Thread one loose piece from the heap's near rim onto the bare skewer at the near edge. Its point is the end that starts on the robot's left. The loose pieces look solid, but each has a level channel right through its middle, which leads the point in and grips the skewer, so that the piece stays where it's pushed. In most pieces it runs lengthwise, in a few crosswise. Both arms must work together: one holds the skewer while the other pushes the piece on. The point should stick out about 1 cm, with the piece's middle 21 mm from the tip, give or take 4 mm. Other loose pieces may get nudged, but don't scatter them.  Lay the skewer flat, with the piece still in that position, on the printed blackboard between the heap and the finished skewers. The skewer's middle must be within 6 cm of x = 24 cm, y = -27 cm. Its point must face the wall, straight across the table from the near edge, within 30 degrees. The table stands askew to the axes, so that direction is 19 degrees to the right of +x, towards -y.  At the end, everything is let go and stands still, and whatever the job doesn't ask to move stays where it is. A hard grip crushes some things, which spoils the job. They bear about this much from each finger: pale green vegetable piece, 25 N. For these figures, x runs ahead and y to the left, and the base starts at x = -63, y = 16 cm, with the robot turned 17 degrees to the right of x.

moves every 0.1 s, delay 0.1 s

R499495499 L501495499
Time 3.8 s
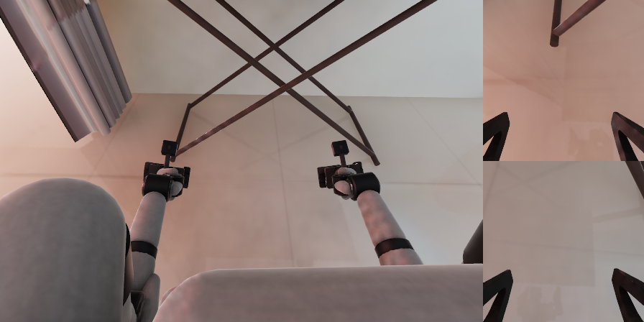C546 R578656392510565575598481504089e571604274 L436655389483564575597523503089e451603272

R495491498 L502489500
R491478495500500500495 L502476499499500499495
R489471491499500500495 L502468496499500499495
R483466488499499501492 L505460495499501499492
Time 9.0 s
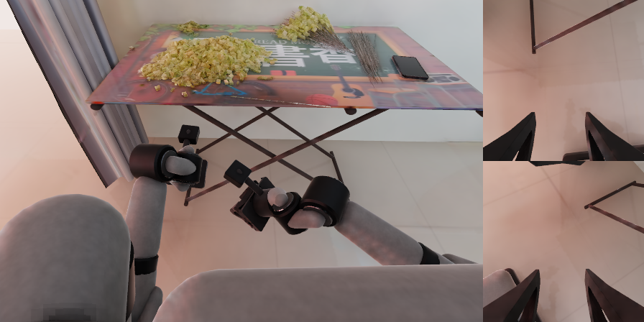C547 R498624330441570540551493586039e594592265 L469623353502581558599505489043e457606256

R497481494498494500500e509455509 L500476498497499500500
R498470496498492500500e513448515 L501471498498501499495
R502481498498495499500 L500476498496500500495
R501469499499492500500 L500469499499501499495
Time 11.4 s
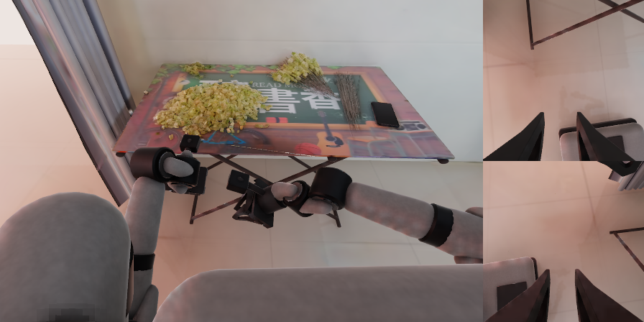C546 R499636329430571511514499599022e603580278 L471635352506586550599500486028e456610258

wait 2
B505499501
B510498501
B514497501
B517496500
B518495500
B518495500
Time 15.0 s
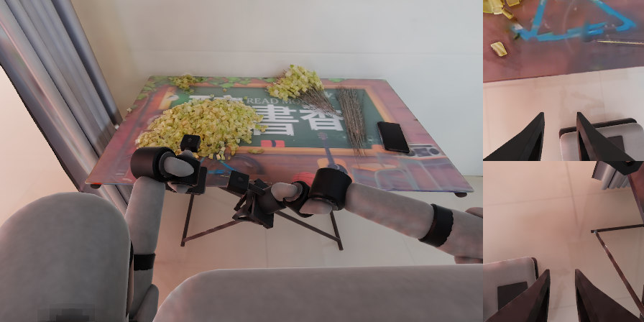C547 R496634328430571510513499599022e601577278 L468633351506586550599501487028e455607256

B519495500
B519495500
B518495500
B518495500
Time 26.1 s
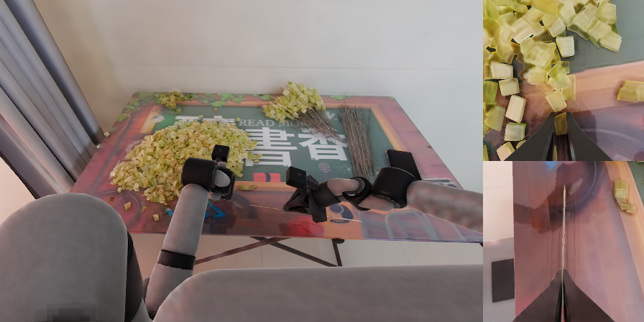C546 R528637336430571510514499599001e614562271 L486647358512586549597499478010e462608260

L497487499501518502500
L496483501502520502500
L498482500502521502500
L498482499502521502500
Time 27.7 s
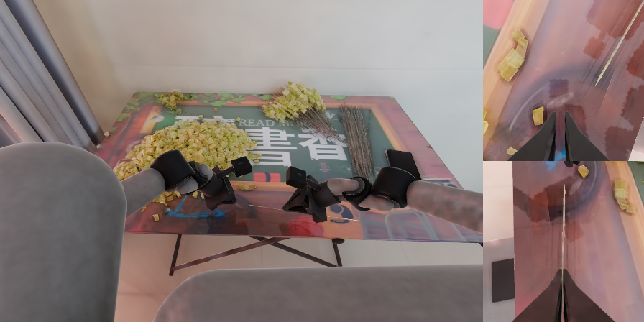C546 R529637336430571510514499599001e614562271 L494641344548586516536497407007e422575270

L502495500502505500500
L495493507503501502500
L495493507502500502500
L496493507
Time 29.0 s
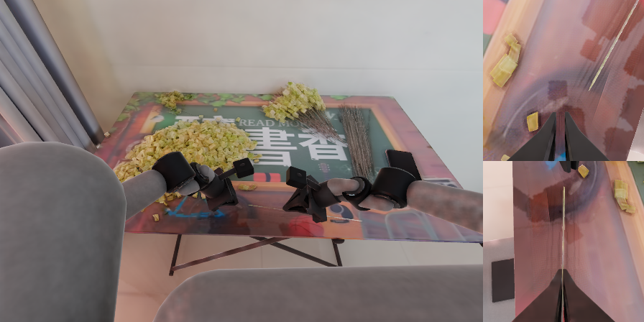C546 R529637336430571510514499599001e614562271 L496641344550586515533497406007e423575270

L492500511502497502516
L492499514503496502510
L496499509
L498498509
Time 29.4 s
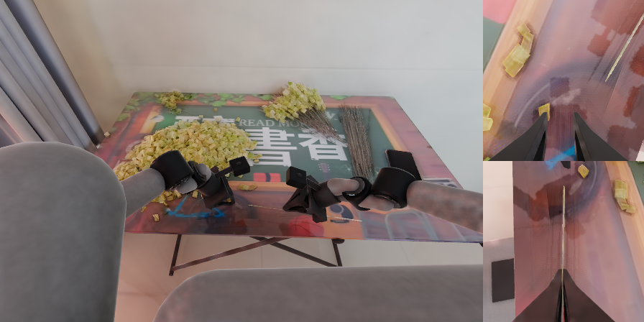C546 R529637336430571510514499599001e614562271 L493642346547587517536499407022e423575270

L497499509501498500500
L497498510502497501500
L499497509502498501500
L498498509
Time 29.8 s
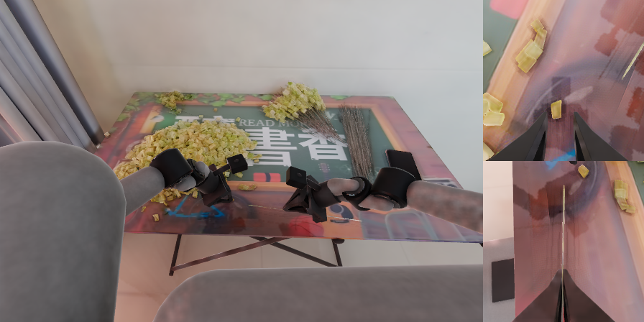C546 R529637336430571510514499599001e614562271 L491642348546587519538500408022e423575271

L497498509502498501500
L499498506
L502498504
L502499503
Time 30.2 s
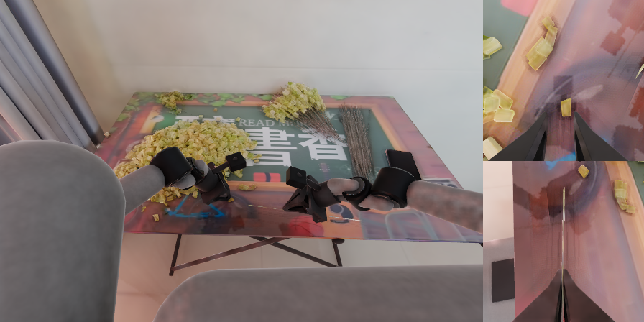C546 R528637336430571510514499599001e614562271 L490642350544587520539501408022e423576271

L502498503
L501498502
L501498502
L502498501
L502499501
hold
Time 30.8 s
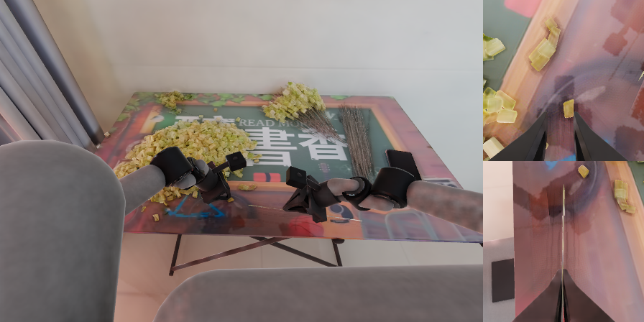C546 R528637336430571510514499599001e614562271 L490642351544587521540502408022e424576271

hold
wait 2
L501504498500499500500
L501508498500498500500
L502509497
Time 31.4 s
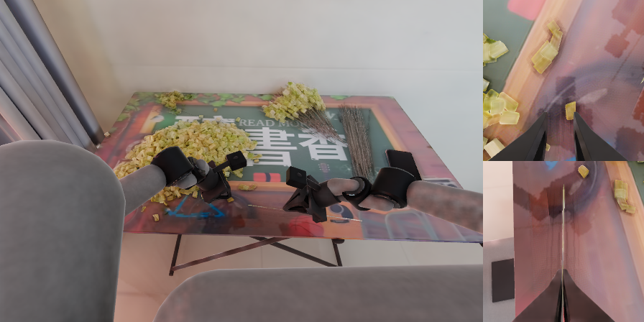C546 R528637336430571510514499599001e614562271 L490642352544587522541503409022e424576271

L502509496499498500500
L502508497
L502508497
L501510498
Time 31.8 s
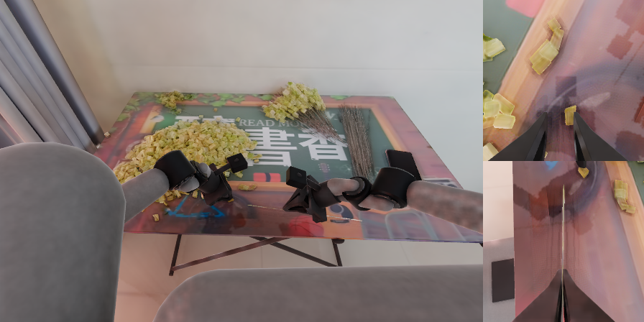C546 R528637336430571510514499599001e614562271 L490644352543587523543503410022e425578271

L501507498
L499506497499500500495
L498506495499500500495
L498506495499500500491
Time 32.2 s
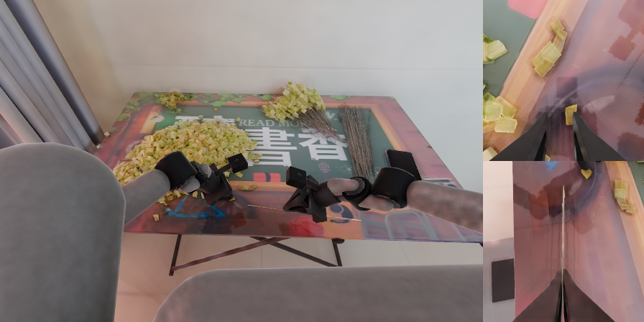C546 R528637336430571510514499599001e614562271 L491645352544587524542504410020e426579271

L498506495499500501491
L498505496498499501492
L498505496
L497505496
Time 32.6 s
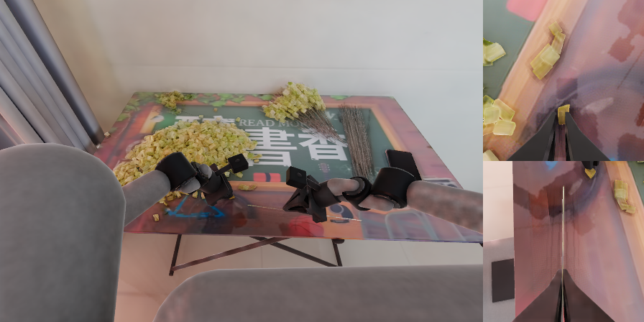C546 R528637336430571510514499599001e614562271 L492645352544586524542504410007e426579271

L497504497
L498504497
L498504497
L498504497
L498504497
L498504497
L498504497
L498504497
L498503497
L498504497
L498504497
L498503497
L498503497
L498503497
L498504497
L498504497
L498503497
L498504497
L498504497
L498503497
L498503497
L498504497
L498503497
L498503497
L498500497
L498497497
L498496495498500500517
L499495495498500499517
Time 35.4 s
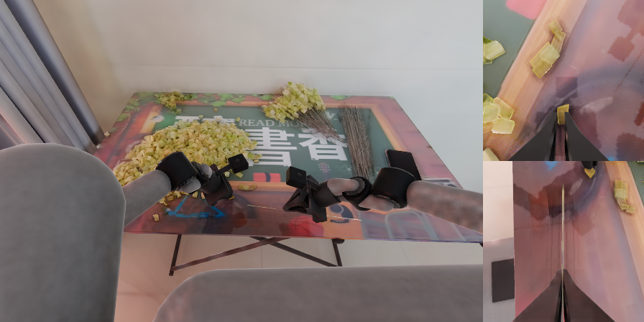C546 R528637336430571510514499599001e614562271 L491645352543587524543504410012e426579271

L501496495497500498511
L502497496497500498500
L502497497
L504497497
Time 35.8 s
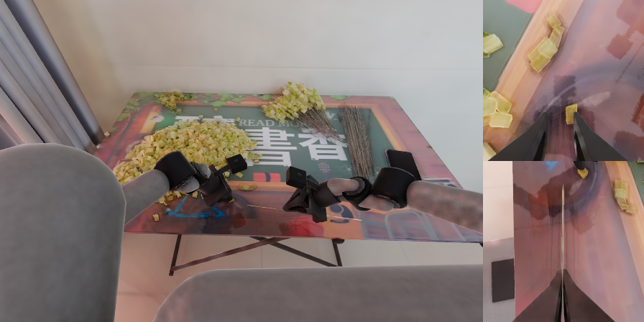C546 R528637336430571510514499599001e614562271 L490645351543587523544502410023e425578271

L503497497
L503496497
L503497498
L501498499
hold
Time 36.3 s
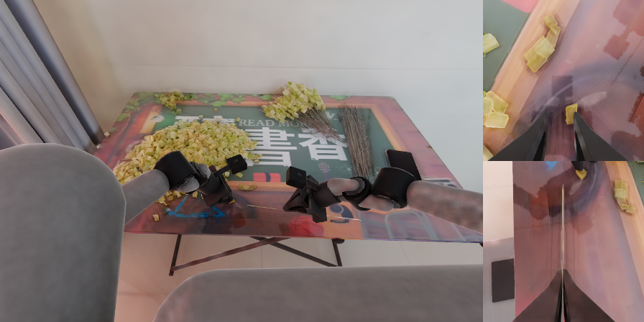C546 R528637336430571510514499599001e614562271 L491645350544587522544500410023e425578271

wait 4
L500494500
L500489500
L501490499
L502494498501502500500
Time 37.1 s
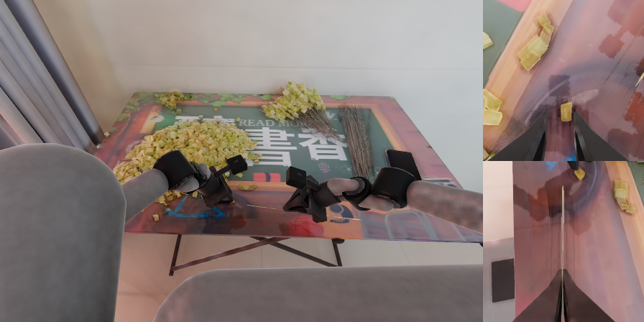C546 R528637336430571510514499599001e614562271 L491644349544587520544498410023e425578271

L502497497
L503499496501502500500
L503499498
L503499500
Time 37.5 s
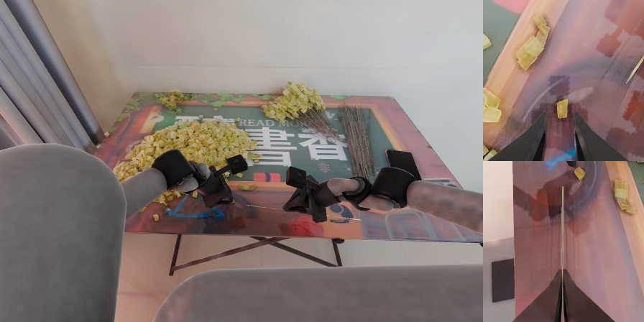C546 R528637336430571510514499599001e614562271 L491643348545587519543498410023e424577270

L502498501
L502499501
L502499501
L501499501
L501499502
hold
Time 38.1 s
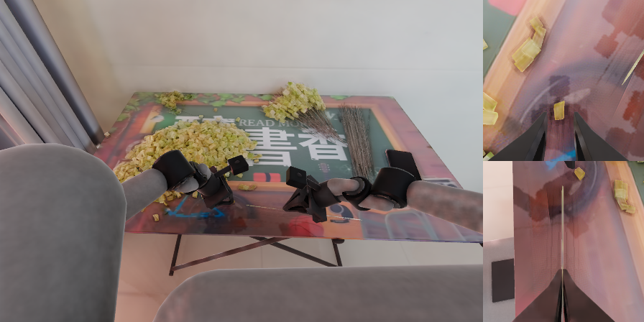C546 R528637336430571510514499599001e614562271 L492643347545587519542498409023e424577270

hold
L501502501502499500500
L502506501
L502507502502498500500
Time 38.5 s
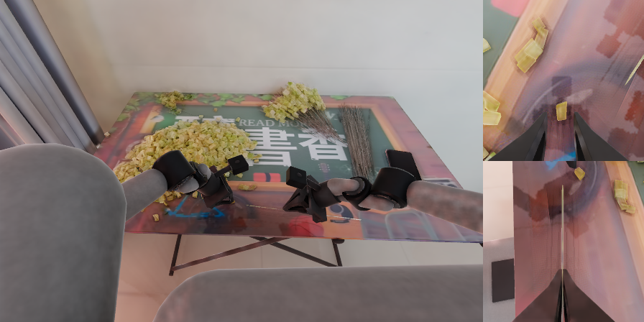C546 R528637336430571510514499599001e614562271 L492643348545587521542500409023e424577270

L504506501
L502507501
L500508501
L501507501
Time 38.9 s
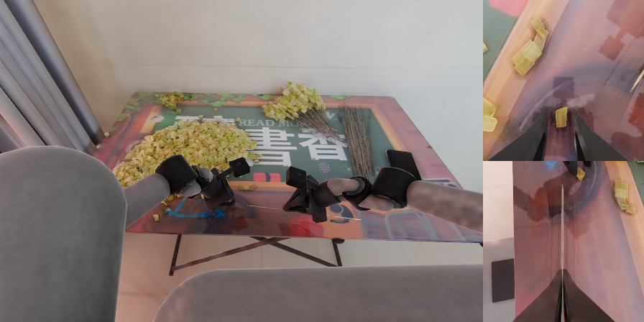C546 R528637336430571510514499599001e614562271 L493645348545587522543501410023e425579270

L501504500500499500495
L501501500500499500495
L501500501500499500491
L501500501500500500491
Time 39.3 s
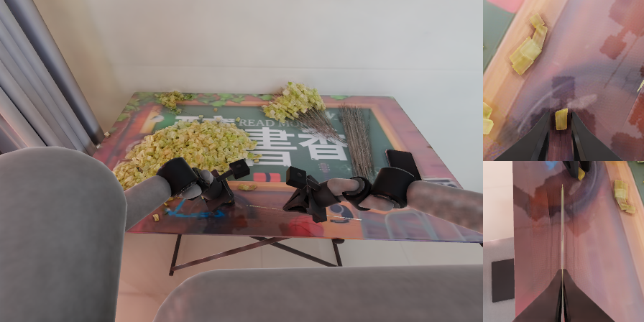C546 R528637336430571510514499599001e614562271 L493647348545587522543501410017e425580270

L501499501500500500492
hold
hold
hold
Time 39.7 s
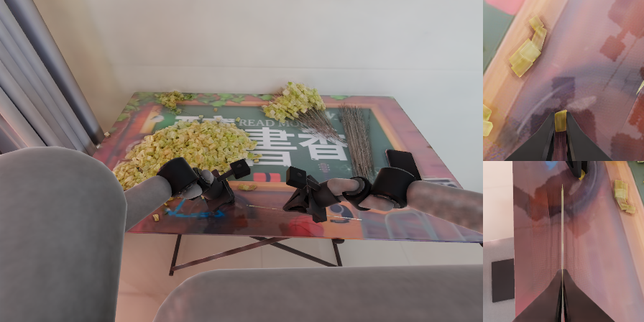C546 R528637336430571510514499599001e614562271 L493647348545586522543501410009e425579270

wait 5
L500492499500504500500
L500484498500508500500
L502478495500514500500
L501474497502518500500
L503481493502519500500
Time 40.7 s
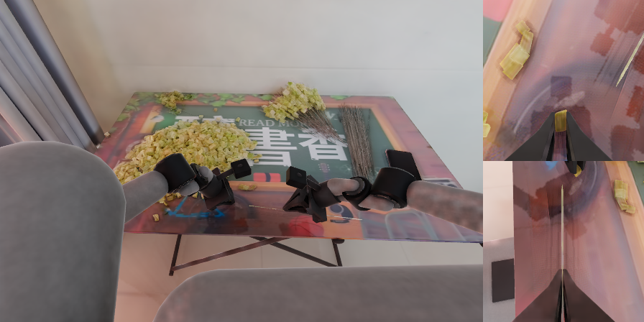C546 R528637336430571510514499599001e614562271 L494643346547587515531500405009e423575271

L502490492501517500500
L502496492500513500500
L502496494500511500500
L501497494500511501500
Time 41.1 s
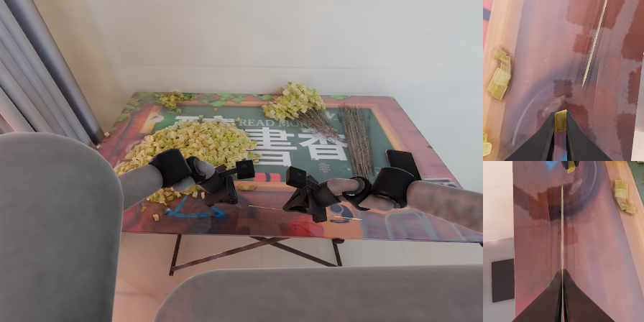C546 R528637336430571510514499599001e614562271 L496640343550586506510501401009e421570272

L502497494500513500500
L501496497501509500500
L500496497501510500500
L502496495500514500500
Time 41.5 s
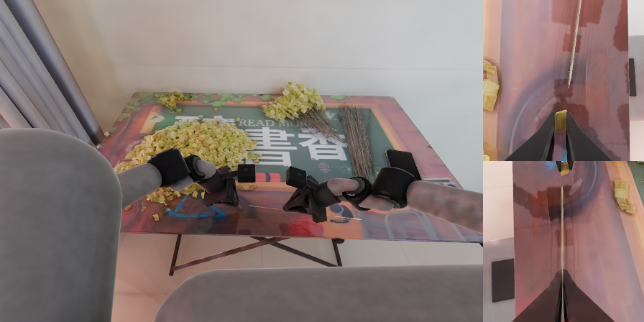C546 R528637336430571510514499599001e614562271 L497640341550586499496501400009e421569273

L500497497500510500500
L500496501501503500500
L502495500
L502496500
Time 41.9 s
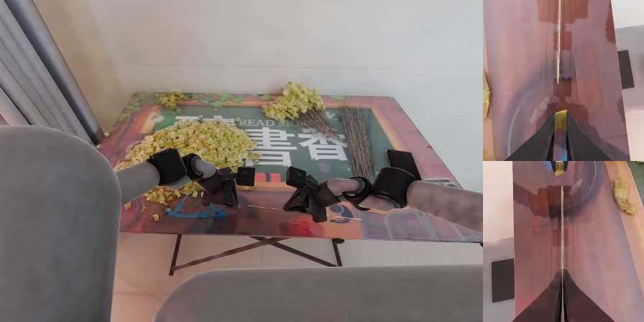C546 R528637336430571510514499599001e614562271 L496640340549587494487501401009e421568274

L501497500
L501497500
L500497501
L501497501
L500497501
L500497501
L500498501
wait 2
L502496501
L504494502
L506494501
L508497499
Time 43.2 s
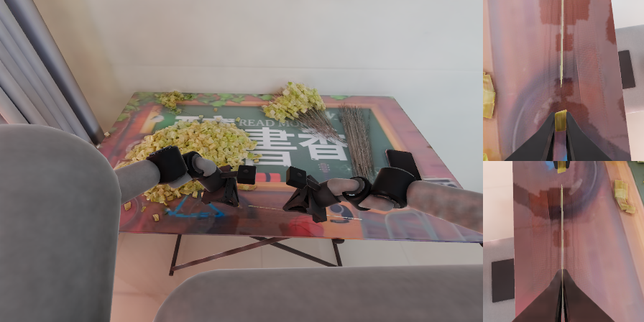C546 R528637336430571510514499599001e614562271 L497638341549587495487502401009e421567275

L507499498
L507500497
L507500498
L505500498
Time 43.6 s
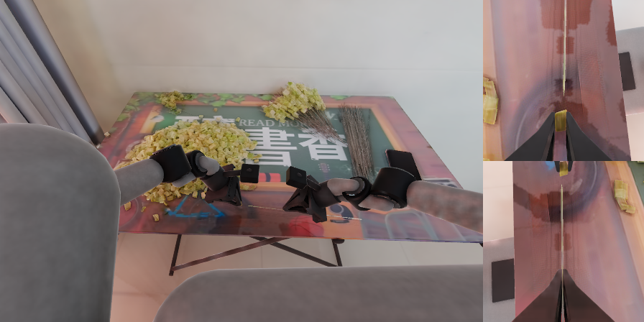C546 R528637336430571510514499599001e614562271 L499638341550587495487501401009e422568275

L503499498
hold
hold
hold
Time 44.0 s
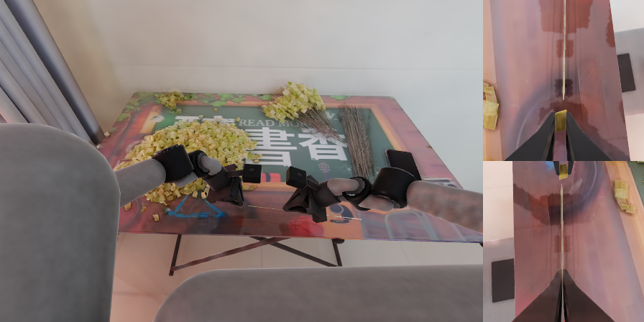C546 R528637336430571510514499599001e614562271 L500638341550587495487502401009e422568275

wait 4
L501500499
L501501499
L502501499
L503501499
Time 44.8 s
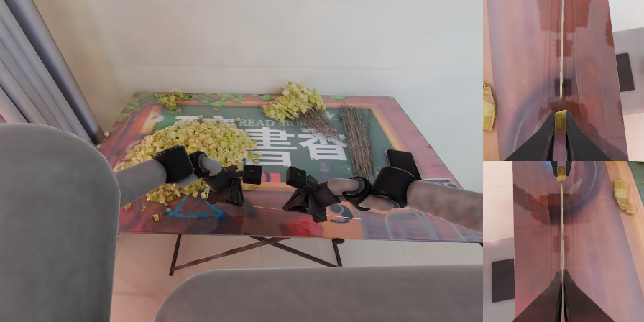C546 R528637336430571510514499599001e614562271 L500638340549587494487501401009e422568275

L503500499
L503500499
hold
hold
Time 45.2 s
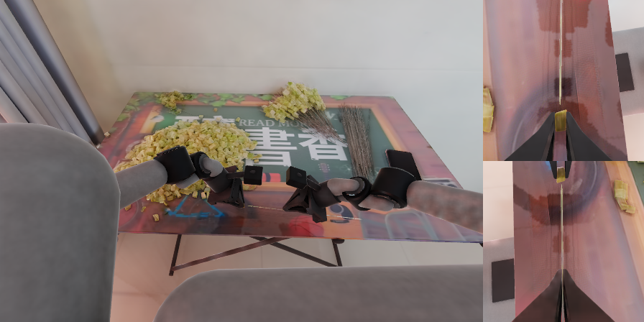C546 R528637336430571510514499599001e614562271 L500639340549587494486501401009e423569276

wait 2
L502499500
L504499500
L506499499
L508499499
L506499499
L506498500
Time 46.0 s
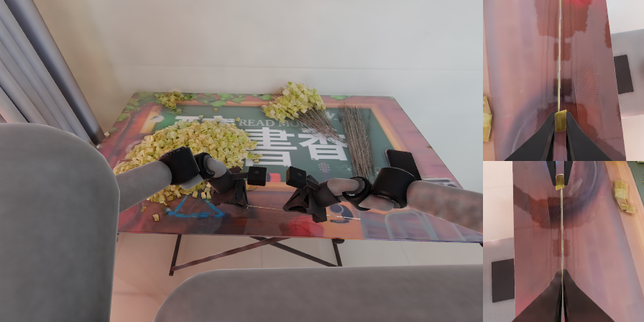C546 R528637336430571510514499599001e614562271 L503639339549587493486500401009e424569276

L506498500
L507498500
L507498500
L508499500
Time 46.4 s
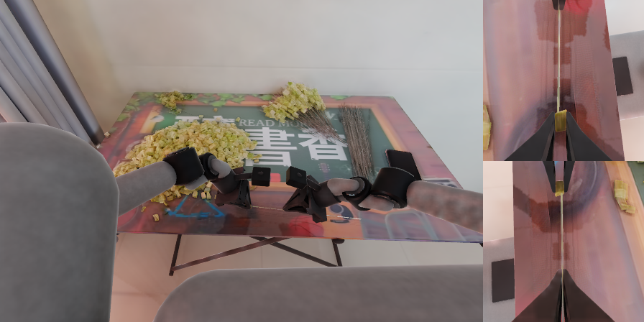C546 R528637336430571510514499599001e614562271 L505639339549587493486500401009e425570277

L508499500
L508498500
L507498500
L507499500
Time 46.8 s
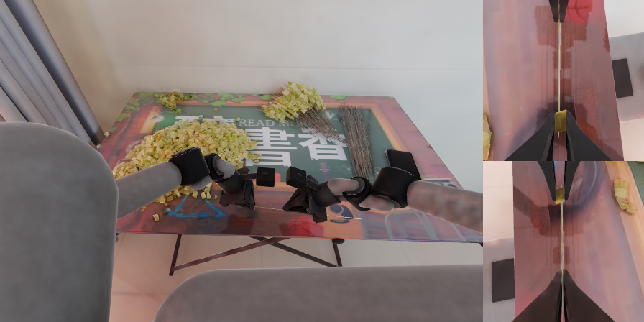C546 R529637336430571510514499599001e614562271 L508639339549587493486500401009e426571278

L505499500
L502498501
hold
hold
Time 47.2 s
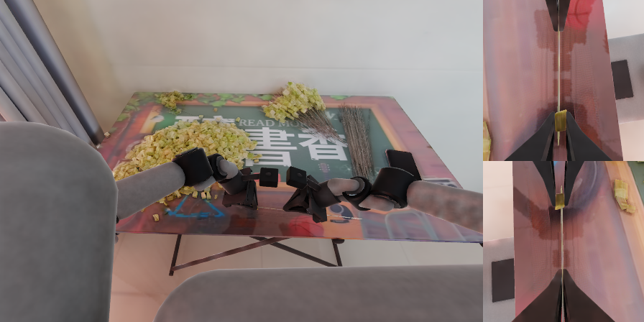C546 R529637336430571510514499599001e614562271 L509639339549587494486501401009e427572278

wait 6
L500500500500500500518
L500500500500500500518
L500499500500500500512
hold
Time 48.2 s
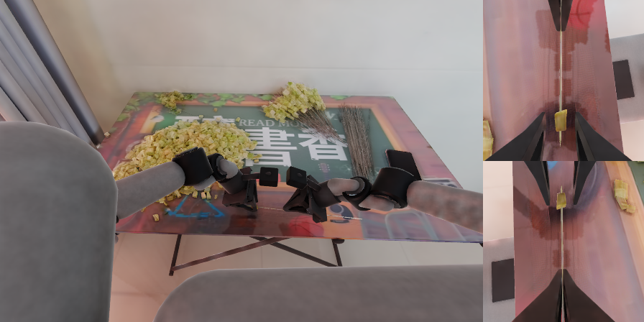C546 R529637336430571510514499599001e614562271 L509639339549587494486501401026e426572278

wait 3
L492499501
L483498503
L472493504
L464487506
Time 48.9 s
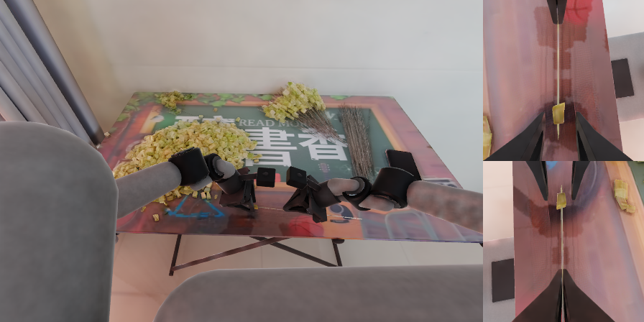C546 R529637336430571510514499599001e614562271 L506638339550587494486501401026e425570277

L474491503
R500498503500503500499 L476488501
R500498506500506500499 L475480502
R500498505500506500499 L476483504
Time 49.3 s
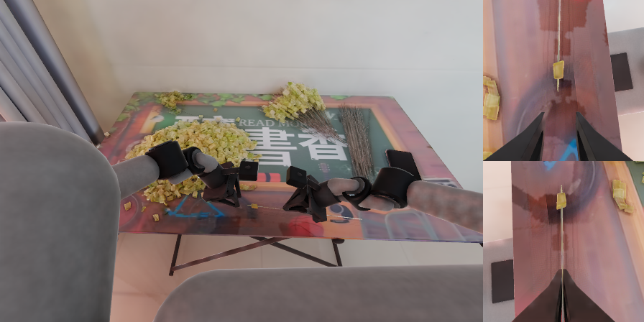C546 R529637337430571512516499599001e614562271 L496634340550586494486501401026e420565274

R501496512500511500499 L480486504
R502493520500517500499 L486485499
R501491530501519501499 L491489498
R500492534500519501499 L493494502
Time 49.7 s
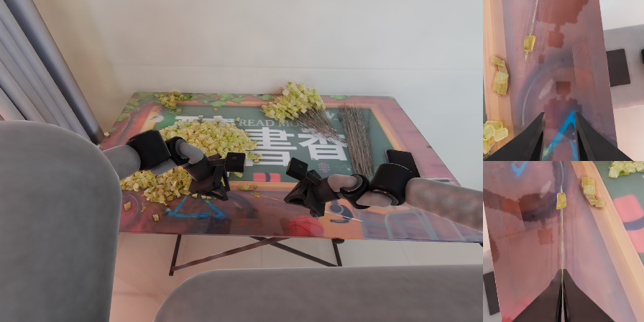C546 R530635343434571524533499594001e614563271 L489629342550587495487501401026e417560272

R500495522500512501499 L499497499
R502497523500510500499 L500498498
R504497531499513499499 L500498498
R503496535500513500499 L499498498
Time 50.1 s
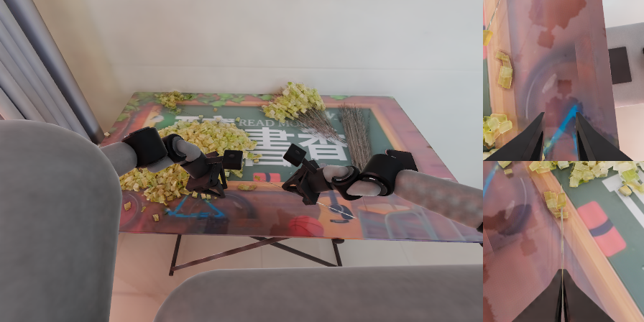C546 R530634353439571536550499586001e611567274 L489628342549587495487502401026e416559272

R500493535501513501499 L499498499
R504496536500515500499
R503496533500513500499
R502496534501513500499
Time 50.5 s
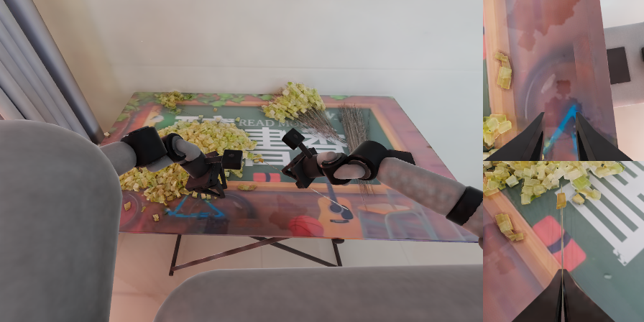C546 R530632367447570547566499575001e605573279 L488627342549587494487501401026e416558272

R503498537500514500499
R502499533500513500499
R501498533500513501499
R501500536500514501499
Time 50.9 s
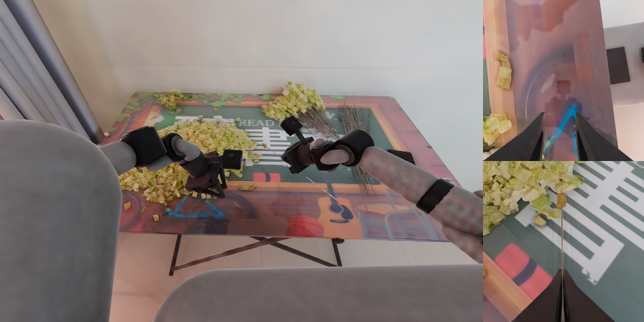C546 R531632381457570557579499561001e595579285 L488627342549587494487501401026e416558272

R503502533500513500499e470516514
R500502532500513500499e467515514
R500506534500515501499
R500511528499513501499
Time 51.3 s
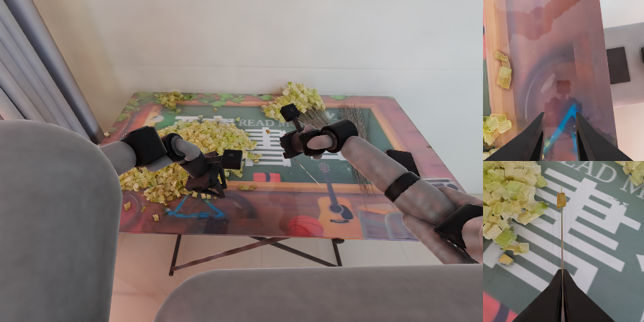C546 R532632394467569564589499546001e585583290 L488627342549587494487501401026e416558272

R500508530500514501499
R502503534501516501499
R499503526501512501499e464502513
R496504519501511501499e464503509
